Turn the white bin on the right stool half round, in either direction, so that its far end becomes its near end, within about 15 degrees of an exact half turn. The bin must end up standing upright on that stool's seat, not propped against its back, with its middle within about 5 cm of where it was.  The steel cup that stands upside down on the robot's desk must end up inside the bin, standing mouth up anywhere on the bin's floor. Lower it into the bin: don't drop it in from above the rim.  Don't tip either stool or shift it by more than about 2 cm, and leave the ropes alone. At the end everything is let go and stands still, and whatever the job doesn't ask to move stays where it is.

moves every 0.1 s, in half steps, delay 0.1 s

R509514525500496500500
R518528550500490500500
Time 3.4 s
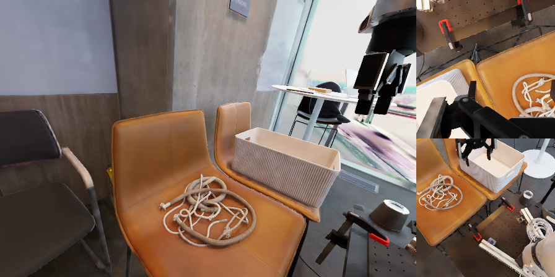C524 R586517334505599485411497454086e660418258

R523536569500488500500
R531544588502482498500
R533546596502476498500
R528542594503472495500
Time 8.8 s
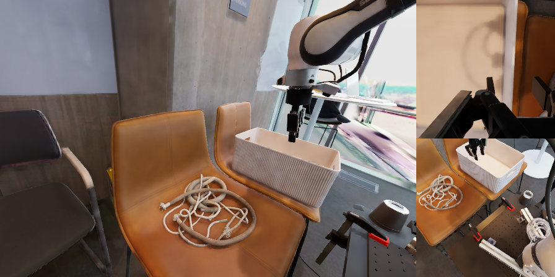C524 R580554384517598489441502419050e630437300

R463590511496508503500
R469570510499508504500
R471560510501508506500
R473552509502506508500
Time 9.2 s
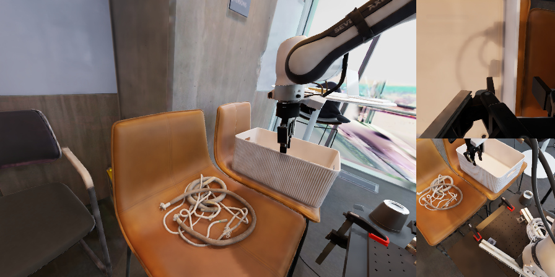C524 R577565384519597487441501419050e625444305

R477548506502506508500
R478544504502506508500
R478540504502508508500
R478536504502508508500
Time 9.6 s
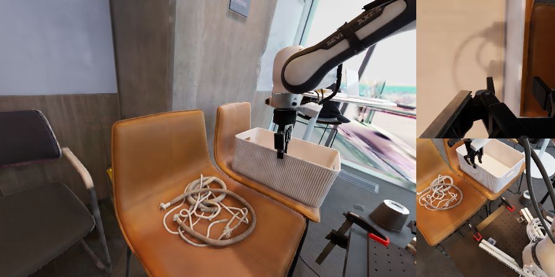C524 R577571385520597487441501419050e623446307

R478532504502508508500
R478530504502508508500
R480530504502508508500
R480528504502508508500
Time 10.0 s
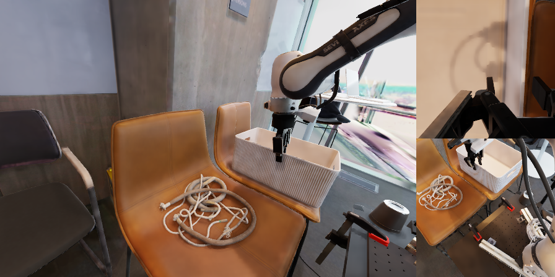C524 R577574385519597487441501419050e623448308

R480524504502508508500
R480518504502508508500
R481514506502508508500
R481510506502508508500
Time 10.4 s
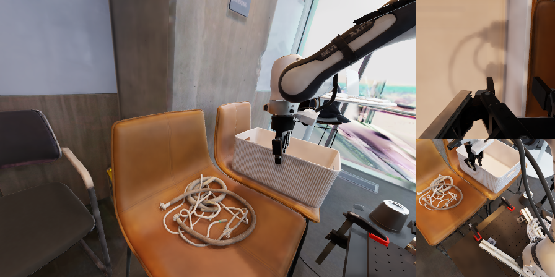C524 R577576385519597487441501419050e622449308

R480510504502508508500
R484510503501506506500
R490508502
R496504501
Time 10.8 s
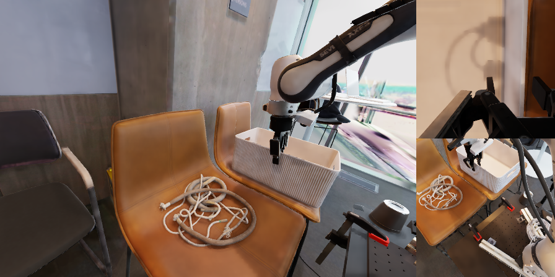C524 R575577385517598487439500420050e622449309

hold
hold
hold
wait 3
R502500498500500500460
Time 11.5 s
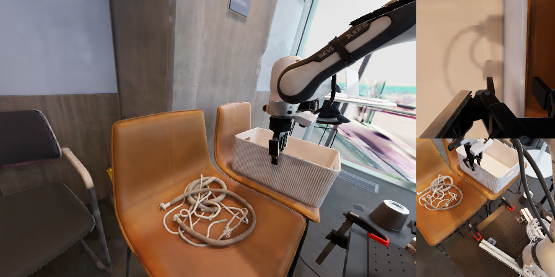C524 R574578385516598487438500421050e622450309

R502500500500500500460
R502498500500500500460
R502498500500500500463
R500498498500500500473
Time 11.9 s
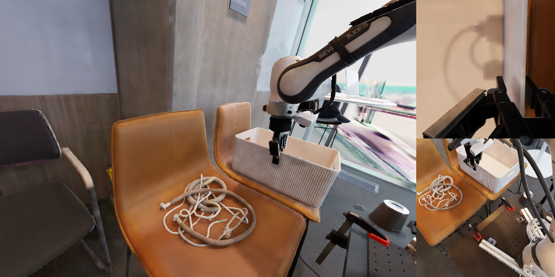C524 R574578385516598487438500421022e622450309

R500500498500500500483
R502500500500498500493
R504498501502498498495
R504498501502498498495
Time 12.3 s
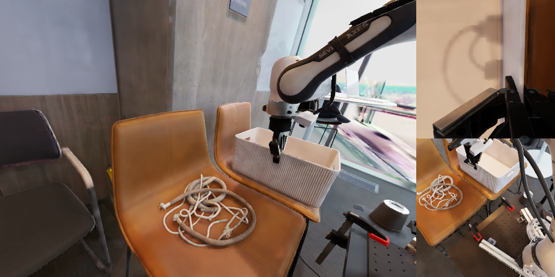C524 R574578385515598487438499421005e622449309

R504498501502498498495
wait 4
R501452496500504498495
R500404492500508498495
R492366491501524496495
R484338491501540496495
R475350497501550496495
R472374501502556498495
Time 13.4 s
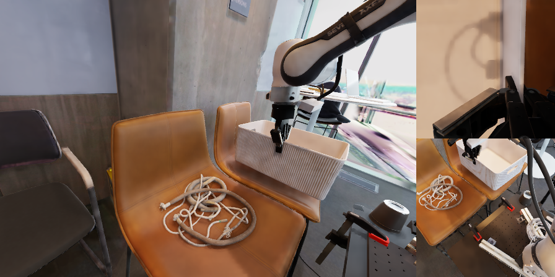C524 R573564385515598487430501428005e624445306

R471412508500558498495
R472440513500560498495
R476466521500560500495
R477480527500560500495
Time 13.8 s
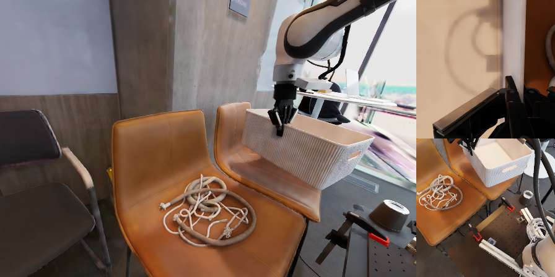C524 R570551386513598486416503447005e625442303

R478488533500560500495
R477492539498560500495
R478492547498560502495
R479490551498560502495
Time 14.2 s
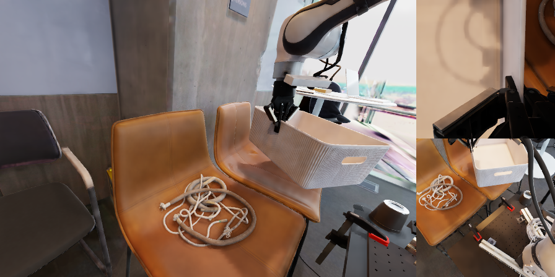C524 R569550391508599485404504473005e625443304

R483488558498560502495
R486488564496558503495
R490488567494558503495
R495488570494558503495
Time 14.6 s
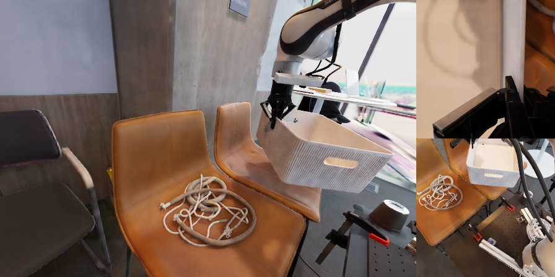C524 R568550400502599486400502505005e624448308

R499490571493560503495
R503492569491560504495
R506492566491558504495
R510494563491558504495
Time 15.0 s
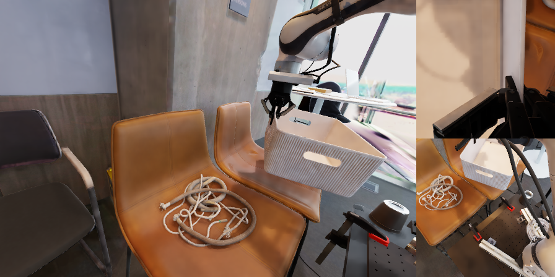C524 R571549410496599486406501534005e624453314

R514494561491558504495
R515492558491558504495
R521492555489558504495
R524492552489558504495
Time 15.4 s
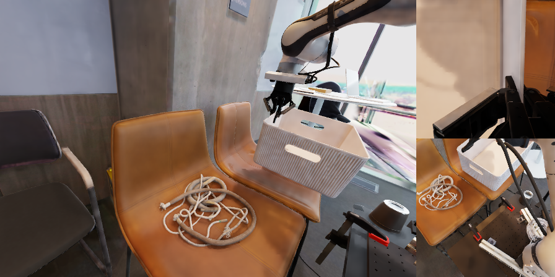C524 R576550419492599487419501559005e625459319

R529492547489558506495
R531492543491558506495
R533492536491558506495
R535492534491558506495
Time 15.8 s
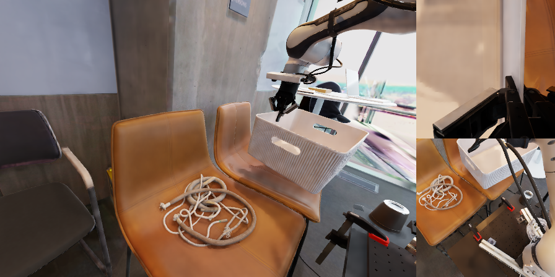C524 R583550427487598488439502579005e628462322

R537494532491558506495
R538496529491558506495
R542500527491558506495
R543502520491560506495
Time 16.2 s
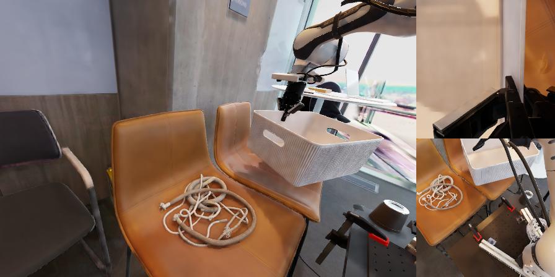C524 R590550431485598489460504592005e630463324

R544504516491560506495
R543504512489560506495
R541504513489560506495
R539502513489560506495
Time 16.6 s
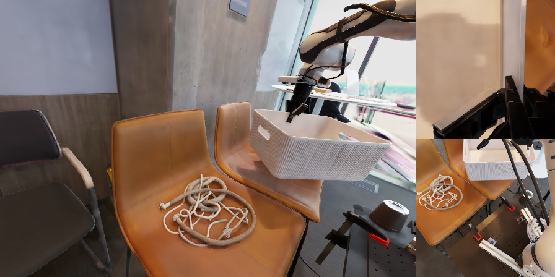C524 R600552435483598491491507599005e633463325

R536512516489560504495
R534522518489560504495
R530540519489560504495
R526554519491560504495
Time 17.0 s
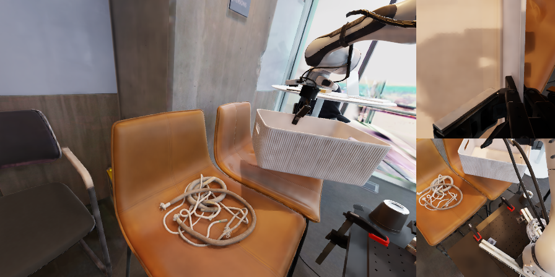C524 R609555437482598492520511597005e635464326

R522570518491558504495
R518576517493554503495
R509562513493544505495
R500554512495534505495
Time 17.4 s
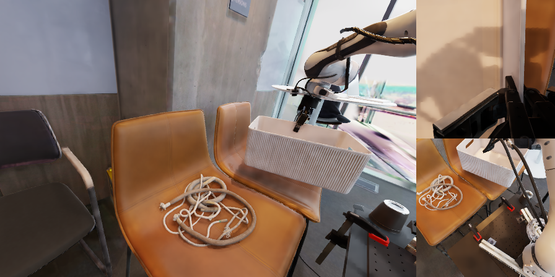C524 R614564440483598494543513590005e635467328

R492544510497524507495
R488534510498520509495
R486528511498516509495
R485522509498514509495
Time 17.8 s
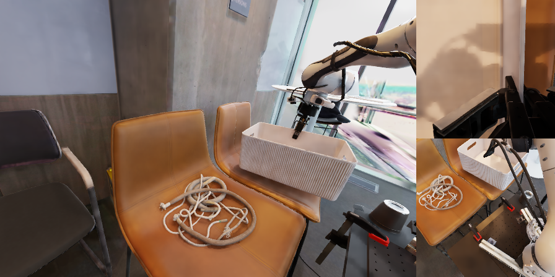C524 R617574440484599495554513583005e635472330

R484516511498512509495
R484512511500512510495
R482510514500512510495
R482510514500510510495
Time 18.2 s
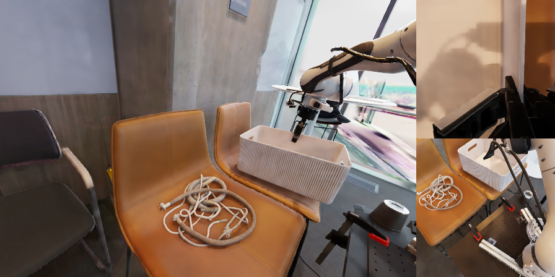C524 R618578441484599495558513581005e634474330

R484512511498510511495
R484506511498508511495
R482500512498508511495
R480496512500506510495
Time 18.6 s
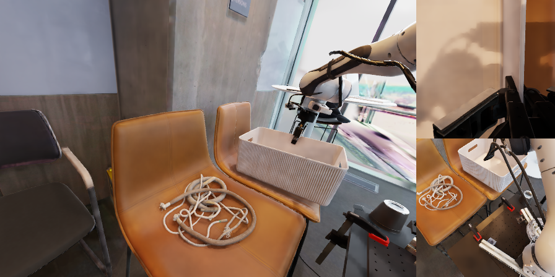C524 R618581441484599495559513579005e634475331

R478492512500506510495
R478492510500506510495
R478492510500506510495
R483494507500504508495
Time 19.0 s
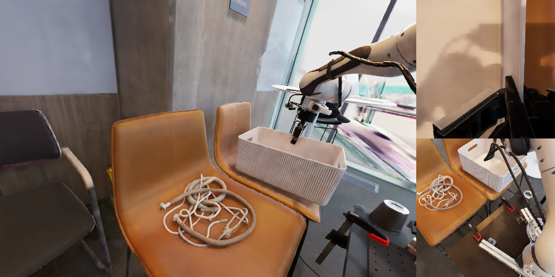C524 R617581441483598496560514579005e635476331

R491496504497502505495
R496498501
hold
R499500496
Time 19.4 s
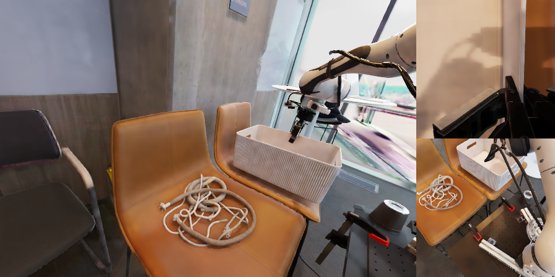C524 R616580443480598496561515578005e635477331

R499500496
R499498496
hold
hold
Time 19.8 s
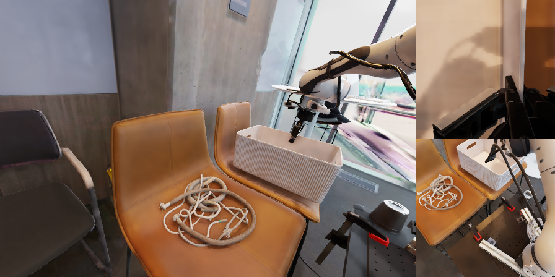C524 R616580442480598495561516578005e635478332

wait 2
R500506498
R500512498
R500514498
R500518498
R500522500
R498520502
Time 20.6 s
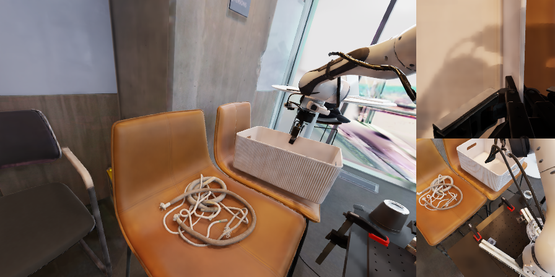C524 R616581442480598494561517578005e635478332

R499520504
R497520507
R497522507
R497526507
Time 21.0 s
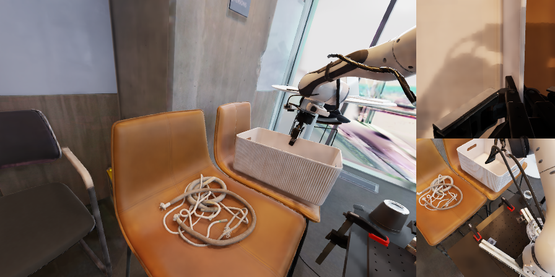C524 R616583441481598494561517577005e635479332

R497532507
R497534507
R495532507
R495530507
R500500500500500500495
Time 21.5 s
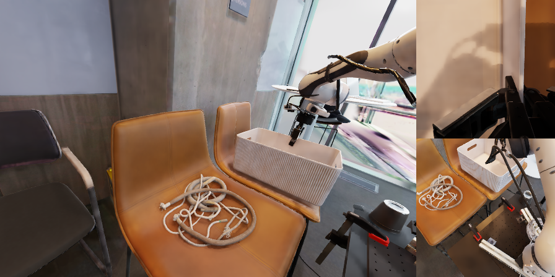C524 R616584441480598493561518577005e635480332

hold
hold
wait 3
R500500500500500500540
R500498500500500500540
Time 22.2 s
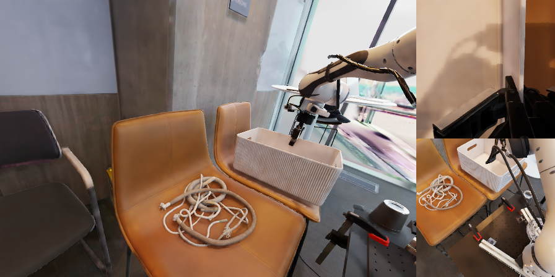C524 R616584441480598493561518577006e636480332

R504480501500500500540
R511464504502500500540
R523426502500496500540
R531394500500494500540
